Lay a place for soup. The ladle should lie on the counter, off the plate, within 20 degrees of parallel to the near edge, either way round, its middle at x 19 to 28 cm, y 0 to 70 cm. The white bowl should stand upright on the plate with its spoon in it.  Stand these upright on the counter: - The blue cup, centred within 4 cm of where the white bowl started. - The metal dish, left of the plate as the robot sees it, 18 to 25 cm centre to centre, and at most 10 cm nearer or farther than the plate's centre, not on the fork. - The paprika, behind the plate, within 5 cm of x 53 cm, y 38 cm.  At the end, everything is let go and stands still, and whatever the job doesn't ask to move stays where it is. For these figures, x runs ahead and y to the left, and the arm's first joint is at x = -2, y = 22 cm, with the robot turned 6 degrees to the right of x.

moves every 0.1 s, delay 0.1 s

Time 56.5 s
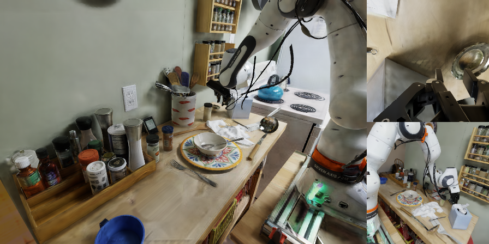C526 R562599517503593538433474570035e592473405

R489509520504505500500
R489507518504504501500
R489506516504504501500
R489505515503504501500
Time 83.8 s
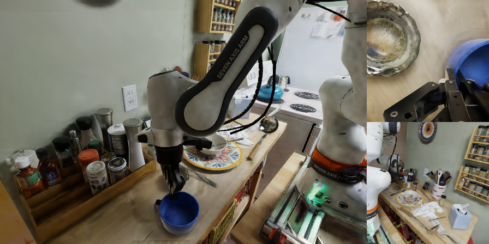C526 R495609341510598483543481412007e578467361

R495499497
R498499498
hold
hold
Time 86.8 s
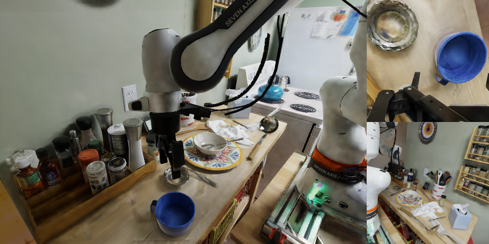C526 R493587343509598481543479412088e589461362

hold
hold
hold
hold
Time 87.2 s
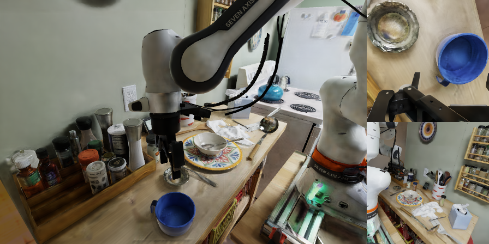C526 R493588343509598482543479412088e589461362

hold
hold
hold
hold
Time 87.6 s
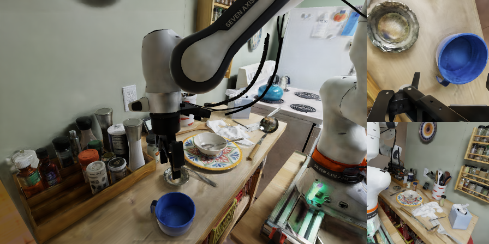C526 R493588343509598482543479412088e589461362

hold
hold
hold
hold
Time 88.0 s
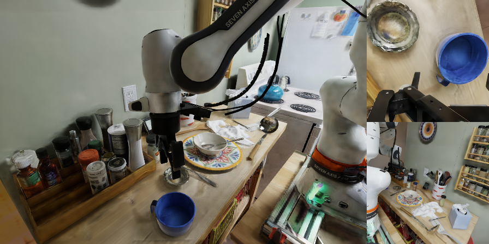C526 R493587343509598482543479412088e589461362

hold
hold
hold
hold
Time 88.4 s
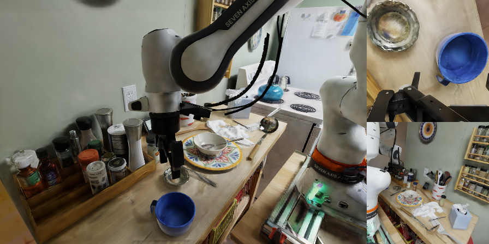C526 R493587343509598482543479412088e589461362

done
